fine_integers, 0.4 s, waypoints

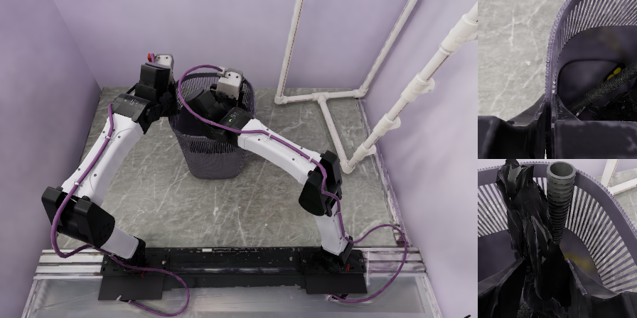R 416 20 274, 93 -24 -28, -27 -96 -4, 40. L 398 192 283, 80 -4 -60, 0 -100 6, 5. Camera -183 19 943, 51 -3 -86, -1 -100 3
41575,1985,27384,23907,-3645,17996,4049,39796,19243,28297,27581,383,13833,547

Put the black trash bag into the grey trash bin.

41506,2014,27647,23960,-3704,17989,0,39499,19195,27916,27681,433,13519,0
